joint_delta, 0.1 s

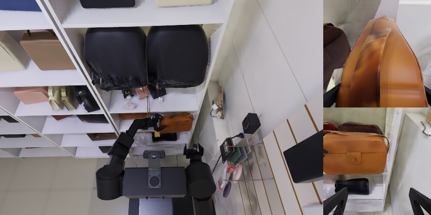R joints 31 9 -1 -124 -8 -4 22, 291 -236 214, 94 0 -34, 1 -100 0, 84. L joints 37 -7 -36 47 7 -55 8, 502 -53 150, 21 -94 -27, -98 -22 -1, 80. Camera -140 -46 1446, 51 1 -86, -2 -100 -2

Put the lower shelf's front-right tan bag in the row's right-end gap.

R500500500500500500500501 L462478507568516498475459
